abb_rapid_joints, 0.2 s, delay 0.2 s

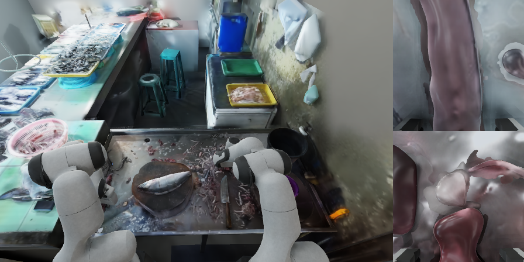R joints 14 52 -5 -103 9 154 53, 617 -222 17, -1 0 -100, -8 -100 0, 67. L joints 20 37 15 -140 10 162 74, 301 573 13, -32 5 -95, -12 -99 -1, 62. Camera -86 -12 1129, 68 2 -73, 4 -100 1
T_ROB_R: MoveAbsJ [14.2,51.7,-4.9,-103.0,8.7,153.9,52.8], vmax, fine, tool0;
T_ROB_R: g_MoveTo 67.1;
T_ROB_L: MoveAbsJ [19.5,37.1,14.6,-140.5,10.5,161.9,74.2], vmax, fine, tool0;
T_ROB_L: g_MoveTo 62.2;

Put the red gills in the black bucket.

T_ROB_R: MoveAbsJ [14.2,52.5,-4.9,-102.1,8.8,154.0,52.7], vmax, fine, tool0;
T_ROB_R: g_MoveTo 70.4;
T_ROB_L: MoveAbsJ [19.6,36.7,14.6,-140.8,10.6,161.6,74.4], vmax, fine, tool0;
